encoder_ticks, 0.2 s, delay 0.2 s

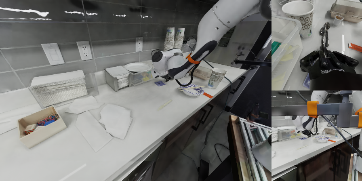R joints -4 31 -12 -108 -58 131 -57, 585 -309 15, -7 -72 -69, -100 9 1, 14. Camera 388 502 402, 46 -71 -54, -84 -55 1
1997,2402,1909,819,1392,3537,1398,14

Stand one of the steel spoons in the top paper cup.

1991,2400,1906,805,1394,3566,1398,0
